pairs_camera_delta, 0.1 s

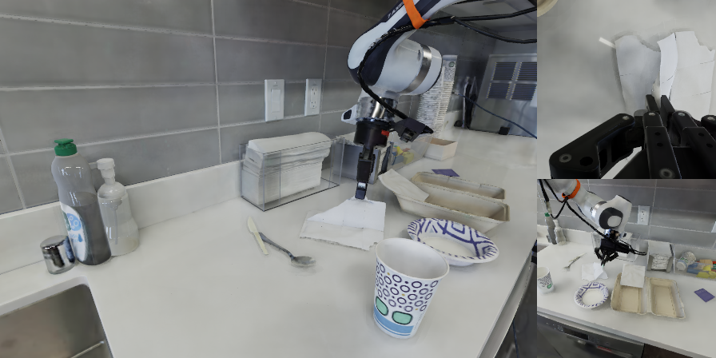R 220 35 660, -15 99 6, -37 0 -93, 8. Camera 340, 1 -93 -36

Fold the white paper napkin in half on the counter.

position x=+10 y=+16 z=+9 rotation rx=+9.0 ry=+3.2 rz=-3.7 grip=-8
